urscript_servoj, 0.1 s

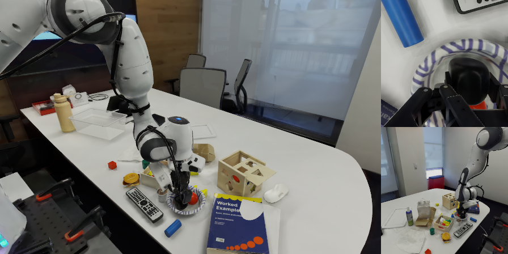R joints -14 50 -3 -121 13 170 -7, 493 -169 41, -2 0 -100, 39 92 0, 46. Camera 34 -595 659, 70 57 -43, 63 -78 -1
servoj([-0.2421, 0.8680, -0.0572, -2.1152, 0.2227, 2.9714, -0.1157])
rq_move(122)

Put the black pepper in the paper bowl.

servoj([-0.2403, 0.8929, -0.0545, -2.0953, 0.2231, 2.9879, -0.1039])
rq_move(240)
